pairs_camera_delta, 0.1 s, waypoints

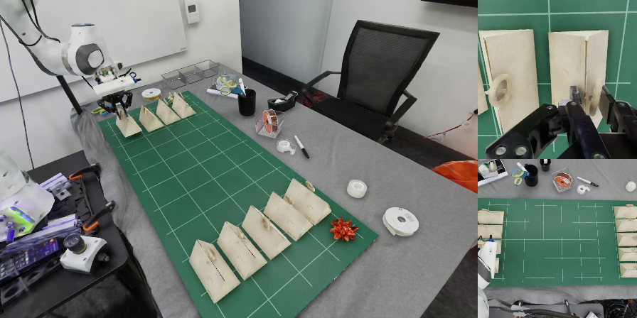R -487 -185 1025, 4 71 70, -83 41 -38, 25. Camera 627, -5 -74 -68

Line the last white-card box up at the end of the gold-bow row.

position x=+11 y=+9 z=+19 rotation rx=-2.0 ry=+1.7 rz=+0.0 grip=-25
